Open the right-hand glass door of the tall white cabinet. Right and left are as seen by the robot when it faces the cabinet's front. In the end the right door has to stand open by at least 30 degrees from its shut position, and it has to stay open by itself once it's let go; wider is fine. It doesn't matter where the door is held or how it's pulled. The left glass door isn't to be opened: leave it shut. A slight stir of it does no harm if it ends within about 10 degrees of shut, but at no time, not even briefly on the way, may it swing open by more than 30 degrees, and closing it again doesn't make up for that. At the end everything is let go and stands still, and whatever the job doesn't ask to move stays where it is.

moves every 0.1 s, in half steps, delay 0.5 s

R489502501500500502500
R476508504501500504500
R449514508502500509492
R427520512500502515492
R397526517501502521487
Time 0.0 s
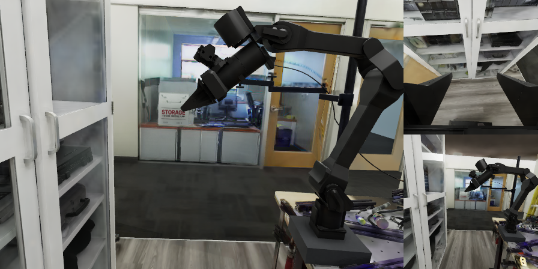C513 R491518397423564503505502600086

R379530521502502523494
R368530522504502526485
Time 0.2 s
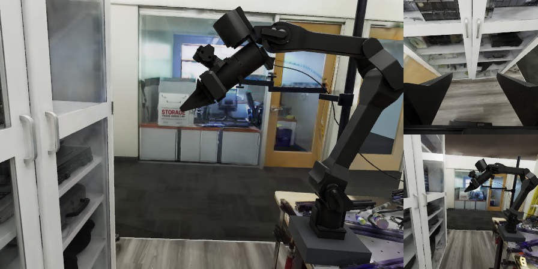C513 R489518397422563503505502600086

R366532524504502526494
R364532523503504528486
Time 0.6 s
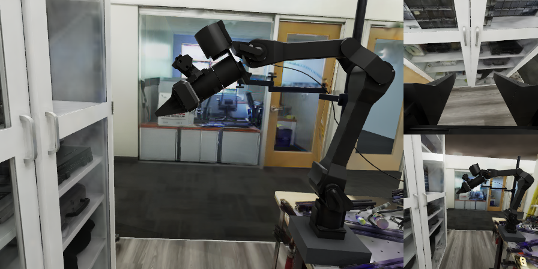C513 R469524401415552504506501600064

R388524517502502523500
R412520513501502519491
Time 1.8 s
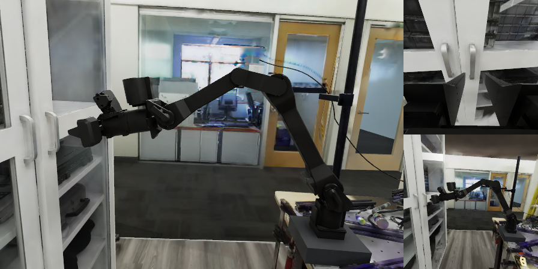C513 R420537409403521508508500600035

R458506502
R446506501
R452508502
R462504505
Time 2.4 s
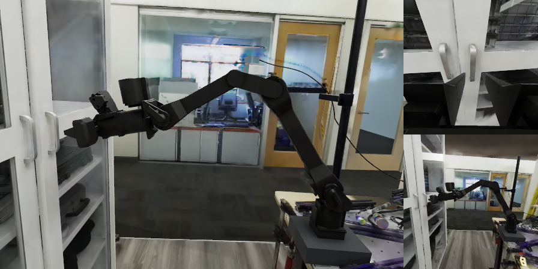C513 R416538409403521508508500600035

R494500500500500500465
R498500500500500500465
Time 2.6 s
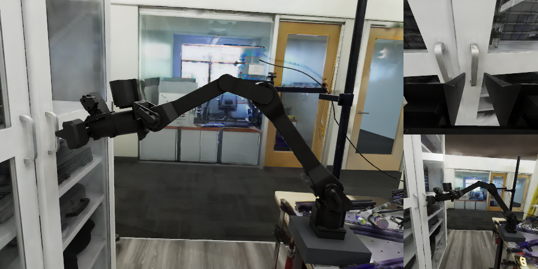C513 R410539409403521508508500600035

R500502500500500500480
R500502502500500500490
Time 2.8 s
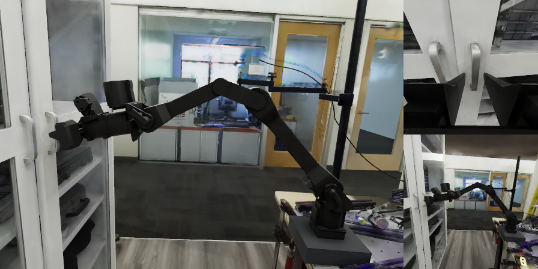C513 R407540410403521508508500600035

R500502502500500500490
R500500502500500500490
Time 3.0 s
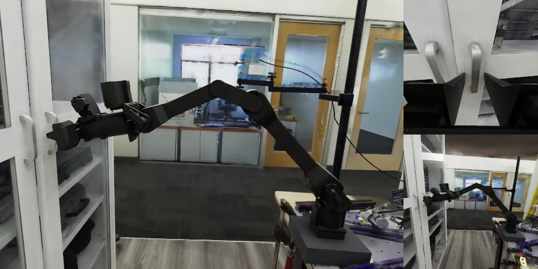C513 R407540410403521508508500600020

hold
hold
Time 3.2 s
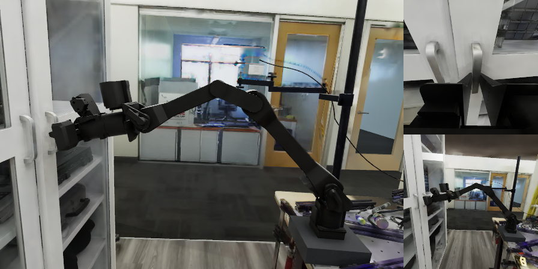C513 R407540409403521508508500600010

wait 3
R508500502
R516500502
R538502506
R554504508500504498490
R576506511
R589504515
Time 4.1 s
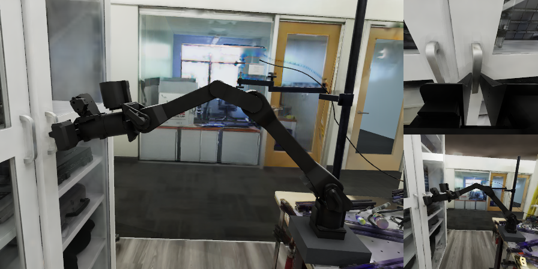C513 R407540409403521508508499600010

R605504525500504500490
R612508529
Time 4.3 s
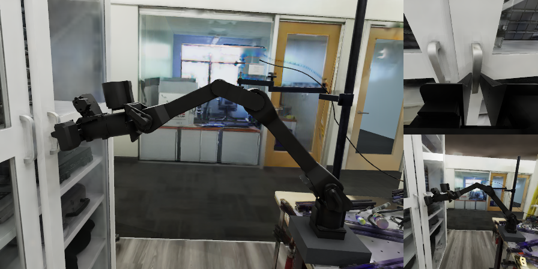C513 R411540410403521508508499600010

R616506538500506500490
R613504543500506500490
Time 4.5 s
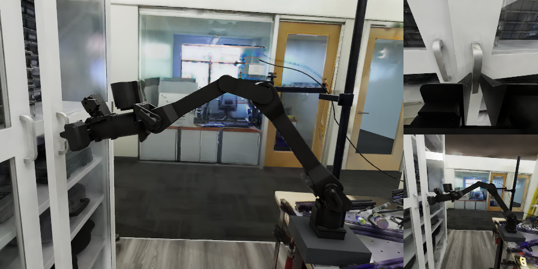C513 R417540411403521509509499600010

R612504547
R611506551500504500490
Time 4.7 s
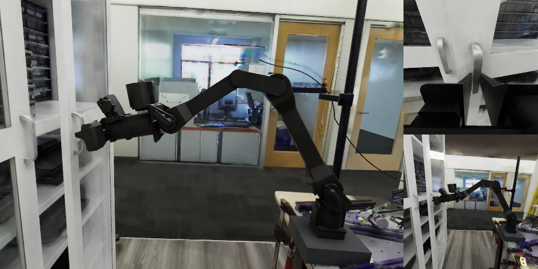C513 R430540413403521510510500600010

R606506554500506500490
R601504557500506500490
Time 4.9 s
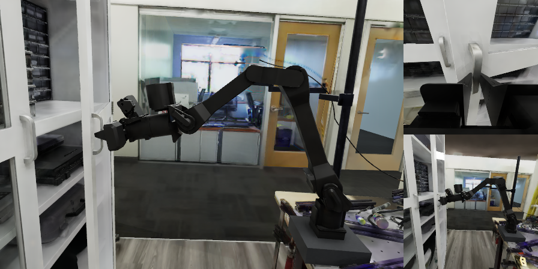C513 R439540416403521510511500599010

R588502553
R578504551502504500490
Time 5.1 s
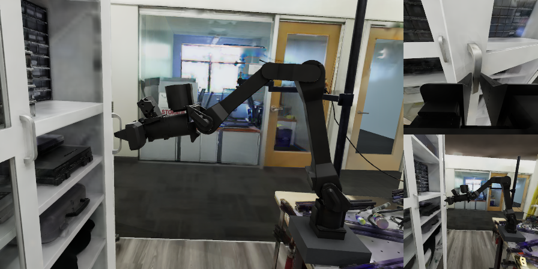C513 R450540420403521512512500599010

R559500542
R547500533
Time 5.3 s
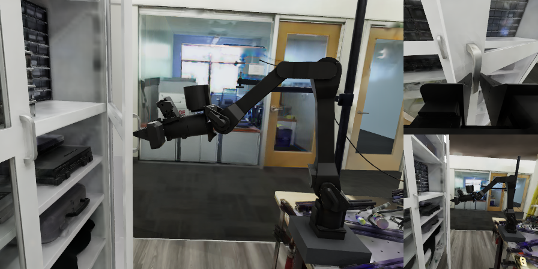C513 R461540425403521513514501599010

R529500522
R519502513
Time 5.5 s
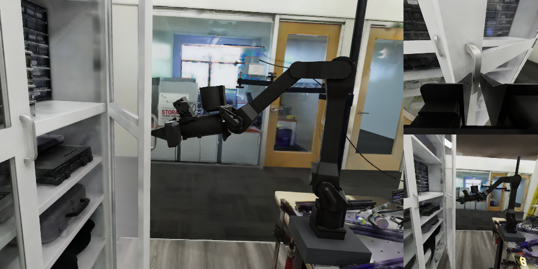C513 R470540431403521514515501599010

R508500508
hold
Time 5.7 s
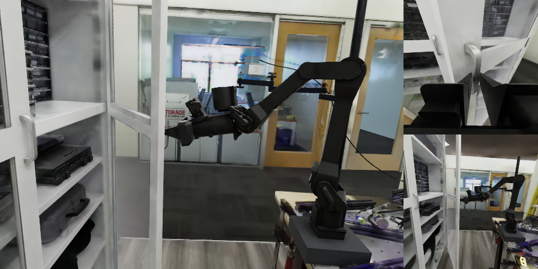C513 R477540435403520515516501599009

hold
hold
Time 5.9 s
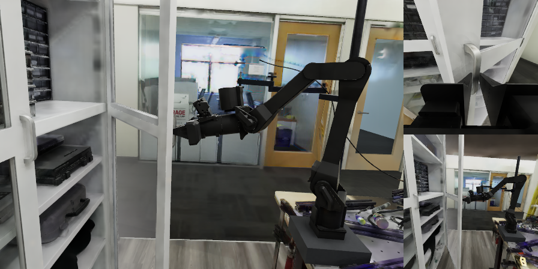C513 R480540438403520516516501599009

hold
R500500500500502500514
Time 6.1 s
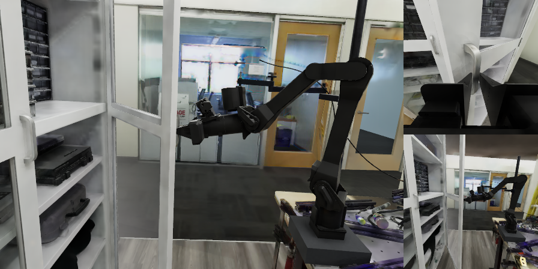C513 R481540439403520515516501599009

R500500500500502500514
R501500502500502498513
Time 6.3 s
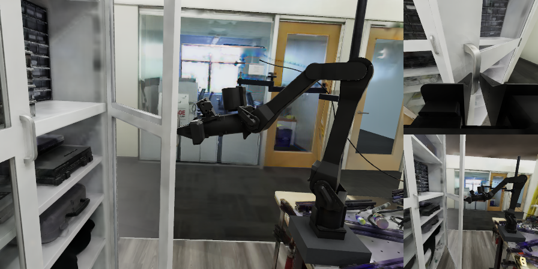C513 R481540439403520516516501599009

hold
hold
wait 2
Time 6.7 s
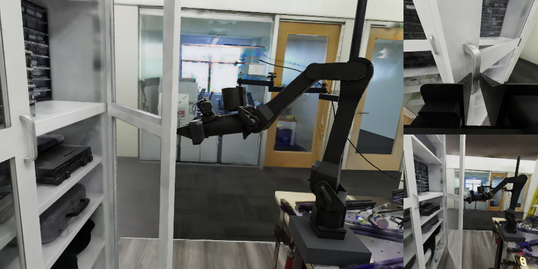C513 R481540439404520518518500598025

R509500498498502500500
R518498494
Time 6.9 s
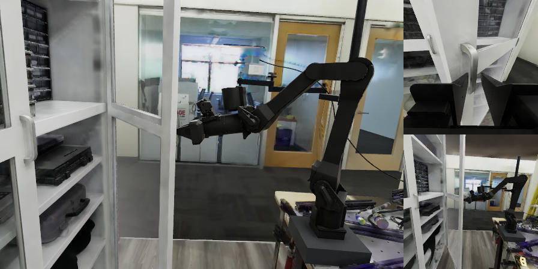C513 R481540440404520518518500598023

R541494494500506500514
R560490491500508500514
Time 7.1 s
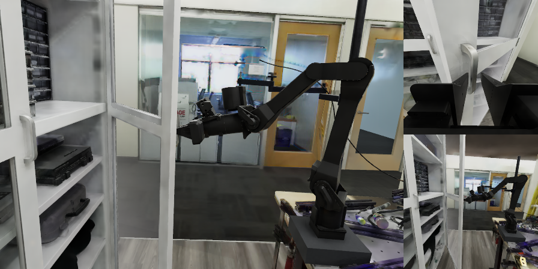C513 R481540440404520518518500598023

R567490490500510500540
R568490491500510500540
R550492492500508500535
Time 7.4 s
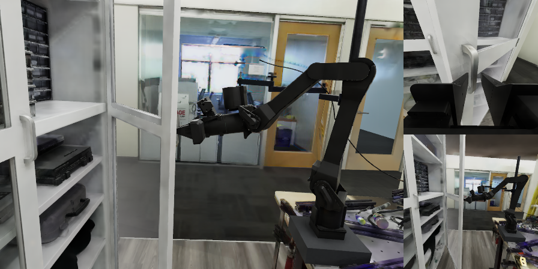C513 R483540439404520518518500598023

R532494496500506500514
R515498498
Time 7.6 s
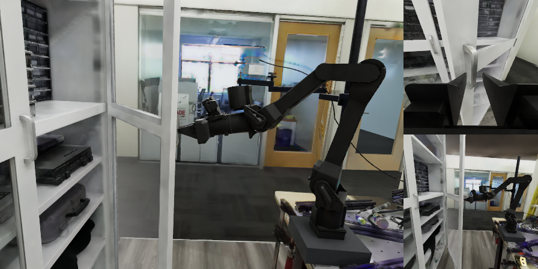C513 R490538437404520521522500598045

R506502501
hold
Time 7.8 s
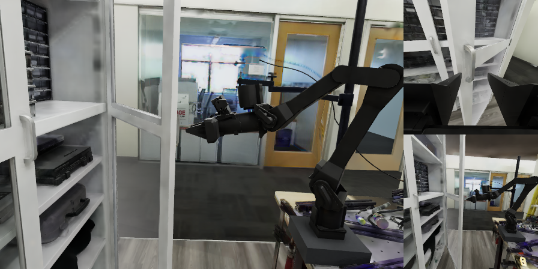C513 R495537437405520524524500597072

hold
hold
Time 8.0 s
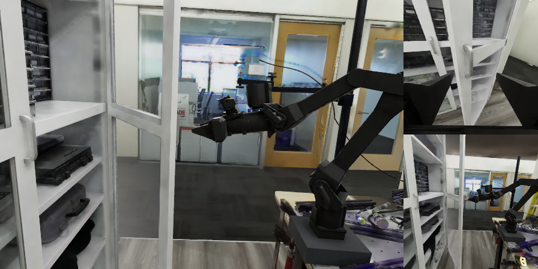C513 R498536436405519525526500597084

hold
hold
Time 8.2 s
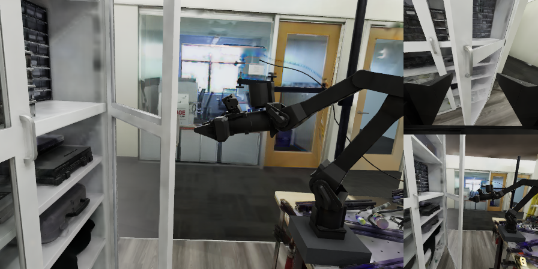C513 R499536436405520526527500596084

hold
hold
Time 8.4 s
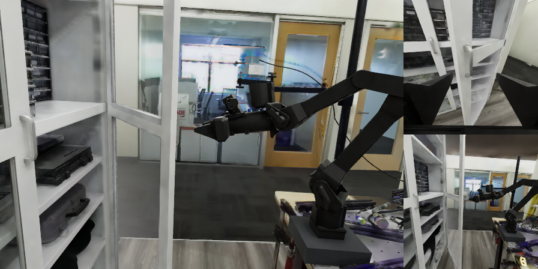C513 R499536436405519526527500596084

hold
hold
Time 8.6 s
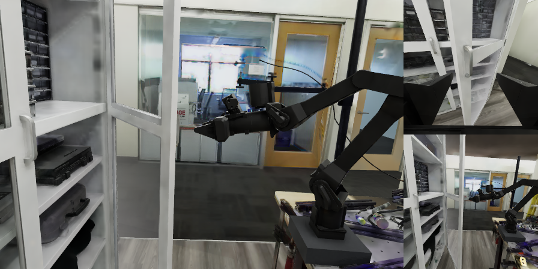C513 R499536436405519526527500596084

hold
hold
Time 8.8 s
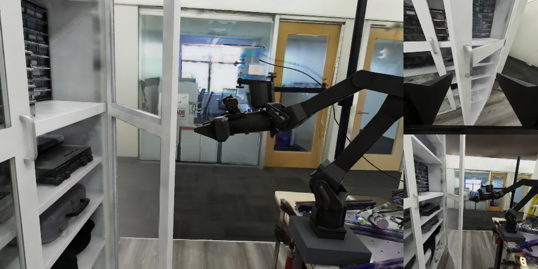C513 R499536436405519526527500596084

hold
hold
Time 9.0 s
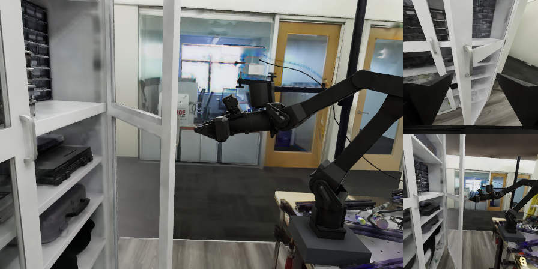C513 R499536436405519526527500596084

hold
hold
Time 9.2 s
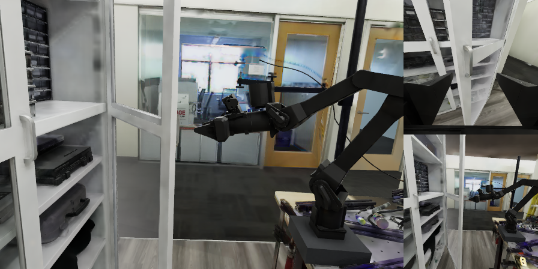C513 R499536436405520526527500596084

done
